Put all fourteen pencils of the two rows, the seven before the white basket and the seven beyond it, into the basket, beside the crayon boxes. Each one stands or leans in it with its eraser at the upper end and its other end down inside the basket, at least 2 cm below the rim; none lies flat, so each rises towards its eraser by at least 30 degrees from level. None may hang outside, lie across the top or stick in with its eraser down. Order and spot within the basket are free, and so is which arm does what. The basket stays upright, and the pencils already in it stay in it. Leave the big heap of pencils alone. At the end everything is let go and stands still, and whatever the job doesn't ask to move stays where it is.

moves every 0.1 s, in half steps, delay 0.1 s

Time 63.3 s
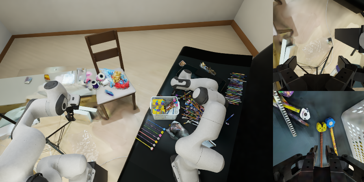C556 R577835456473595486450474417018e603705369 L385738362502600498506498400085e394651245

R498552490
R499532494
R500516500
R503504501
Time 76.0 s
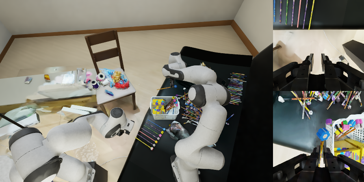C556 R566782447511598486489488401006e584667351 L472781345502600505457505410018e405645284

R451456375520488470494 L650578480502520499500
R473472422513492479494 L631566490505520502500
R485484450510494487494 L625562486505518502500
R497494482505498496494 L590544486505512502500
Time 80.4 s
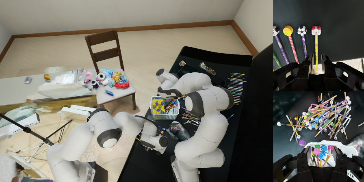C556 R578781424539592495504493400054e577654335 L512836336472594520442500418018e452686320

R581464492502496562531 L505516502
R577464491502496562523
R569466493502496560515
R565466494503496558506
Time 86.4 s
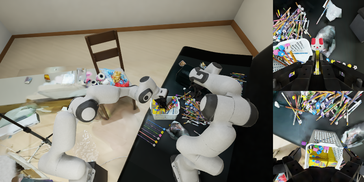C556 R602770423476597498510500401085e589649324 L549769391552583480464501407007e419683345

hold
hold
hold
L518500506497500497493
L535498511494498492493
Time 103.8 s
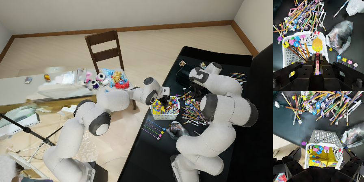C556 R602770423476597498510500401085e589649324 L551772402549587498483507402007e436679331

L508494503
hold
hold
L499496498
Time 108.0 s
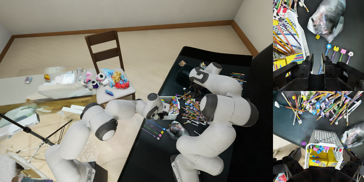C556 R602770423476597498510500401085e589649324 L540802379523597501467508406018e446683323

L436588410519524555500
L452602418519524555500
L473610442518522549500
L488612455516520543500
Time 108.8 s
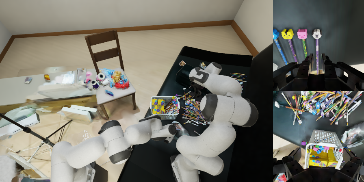C556 R602770423476597498510500401085e589649324 L528835358471594520442500419018e465699305

hold
hold
hold
hold
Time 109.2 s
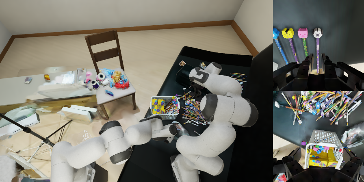C556 R602770423476597498510500401085e589649324 L528835358471594520442500419018e465699305

hold
hold
hold
hold
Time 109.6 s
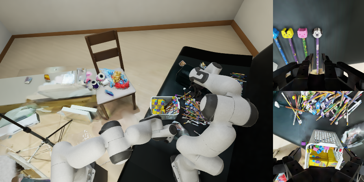C556 R602770423476597498510500401085e589649324 L528835358471594520442500419018e465700305

L502516499
L504532498
L506548498
L508552499
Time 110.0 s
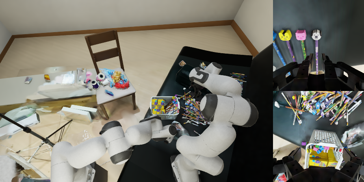C556 R602770423476597498510500401085e589649324 L528840357471594520442499419018e466703306

L508536499
L507520501
L504508500
L503506501
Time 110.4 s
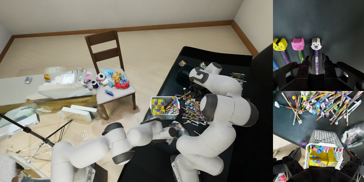C556 R602770423476597498510500401085e589649324 L529845357472594520442500419018e467708306

L502508499500500500482
L503506501500500500482
L503504501500500500485
L501502502500500500493
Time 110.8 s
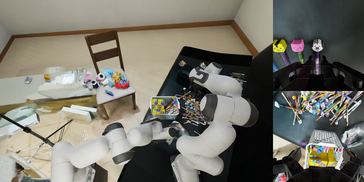C556 R602770423476597498510500401085e589649324 L529846357472594520442499419007e467708306

L501502502500500500493
L501502502500500500493
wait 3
L501478502
L497456503
L493406509498498496493
L487376514495498493493
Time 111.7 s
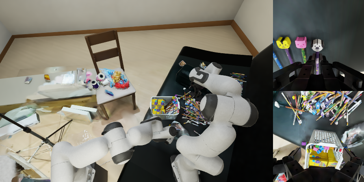C556 R602770423476597498510500401085e589649324 L530838358473594519442500418007e464701307

L488358527489496485493
L488362533484494478493
L496370541481492471493
L502372540480490467493
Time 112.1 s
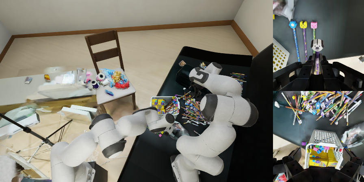C556 R602770423476597498510500401085e589649324 L529809366487599510446501416007e453681311

L517376545475490463493
L526380552473488457493
L540394563468486451493
L548404567467486447493
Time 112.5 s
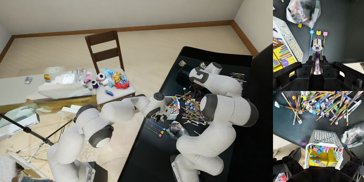C556 R602770423476597498510500401085e589649324 L535783378518598492455501411007e439672320

L557424563467488447493
L560436559468488451493
L548462541475490463493
L535474526485494474493
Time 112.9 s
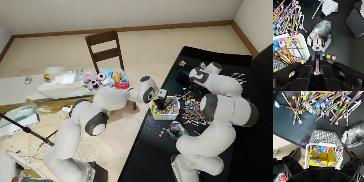C556 R602770423476597498510500401085e589649324 L546770391551582476463495407007e432674330

L517488504493498490493
L507494497
L498502496
L498502496
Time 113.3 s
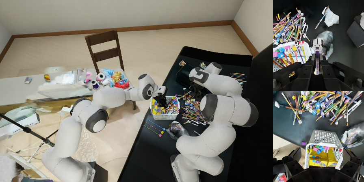C556 R602770423476597498510500401085e589649324 L548768392556579474464494407007e432677333

hold
hold
hold
hold
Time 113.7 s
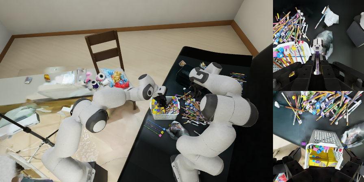C556 R602770423476597498510500401085e589649324 L548768392555579474464494407007e432677333

hold
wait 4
L522498510497498493493
L544496521493496488493
L585502542485492474493
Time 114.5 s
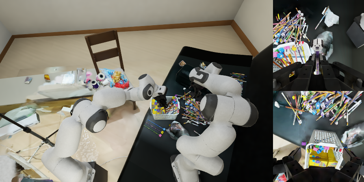C556 R602770423476597498510500401085e589649324 L551768393558577473465494406007e434683335

L610512555480492467493
L585566547484494472493
L545614529491498484493
L508638508497498493493
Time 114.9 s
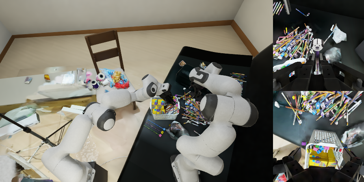C556 R602770423476597498510500401085e589649324 L566781401571563468468489406007e439704342

L499630507
L493602505
L497582503
L502546504
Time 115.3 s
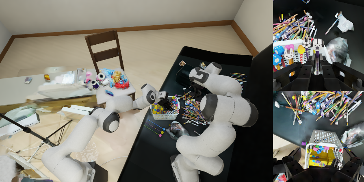C556 R602770423476597498510500401085e589649324 L565805401572562469468489406007e442719344

L501528502
L501514502500500500514
L500512500500500500511
L500508500500500500511
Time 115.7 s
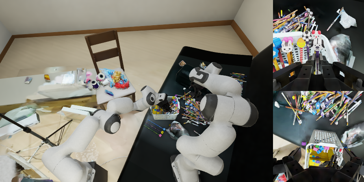C556 R602770423476597498510500401085e589649324 L565809401572562469468489406016e442723344

hold
L500498504
hold
hold
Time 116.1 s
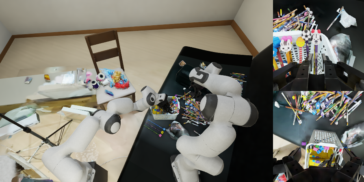C556 R602770423476597498510500401085e589649324 L565809401572562469468489406018e442722344

L484488509
L469474513
L456440495507504510500
L455414471511506521500
L448444435523510540500
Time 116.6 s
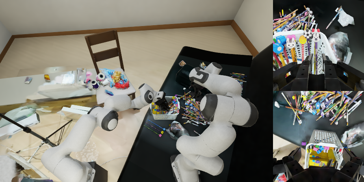C556 R602770423476597498510500401085e589649324 L557799401567568470466491406018e440709343

L433492420530514550500
L427542416532514556500
L434542422533514553500
L444546430534514555500
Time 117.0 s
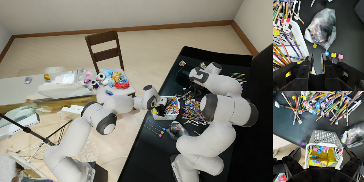C556 R602770423476597498510500401085e589649324 L544801385534592482457498410018e444688331

L447558431534514555500
L458586437534514555500
L464600441533514553500
L479610455531512548500
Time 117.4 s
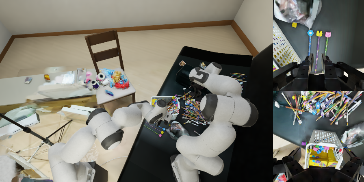C556 R602770423476597498510500401085e589649324 L534816371495600503447500415018e455689315

L491610465530512544500
L499584483520508531500
L505556491512504519500
L502514504503500507500
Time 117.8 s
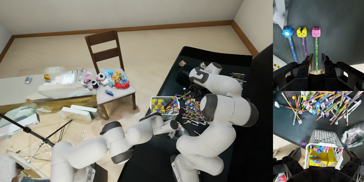C556 R602770423476597498510500401085e589649324 L534835364473594519442500419018e466704306

L497498508
hold
hold
hold
